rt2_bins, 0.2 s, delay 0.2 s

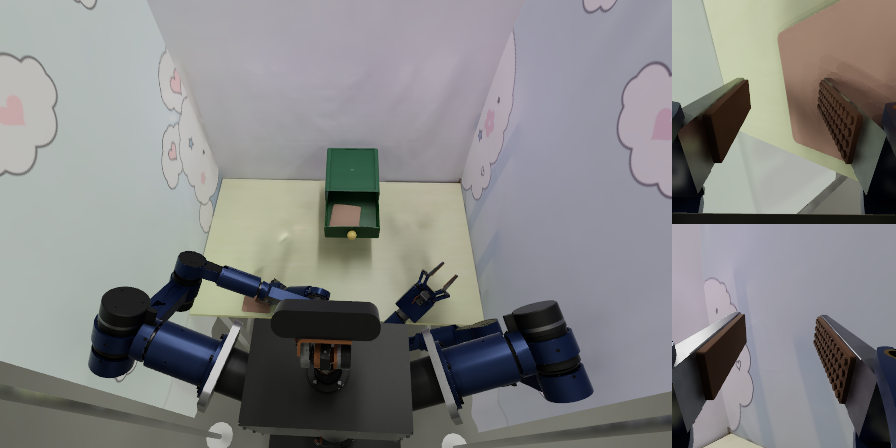R 312 -330 219, 55 -66 51, -65 -72 -23, 46. L 288 291 34, 21 74 -64, -18 -61 -77, 45. Camera -187 -29 1282, 52 3 -85, 4 -100 -1

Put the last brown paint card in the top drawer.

0 128 128 128 128 128 128 102 126 128 128 128 128 128 103
